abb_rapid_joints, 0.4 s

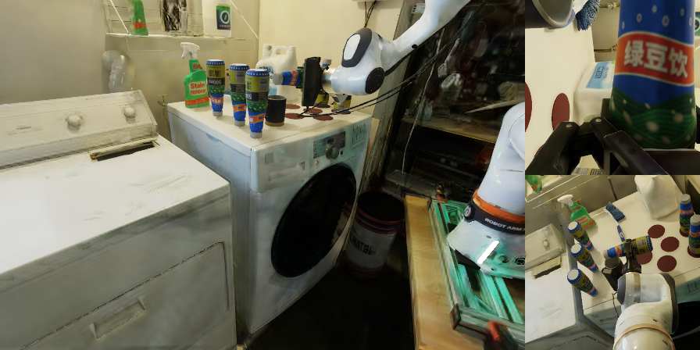R joints -5 0 -17 -129 -155 145 -107, 631 -284 164, 81 -57 -12, 7 -11 99, 67. Camera 330 718 308, 35 -80 -49, -91 -42 4
MoveAbsJ [-4.6,-0.3,-16.7,-129.1,-154.5,144.7,-107.0], vmax, fine, tool0;
g_MoveTo 66.8;

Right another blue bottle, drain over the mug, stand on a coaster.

MoveAbsJ [-8.2,8.2,-17.3,-117.8,-154.2,146.7,-78.0], vmax, fine, tool0;
g_MoveTo 27.0;
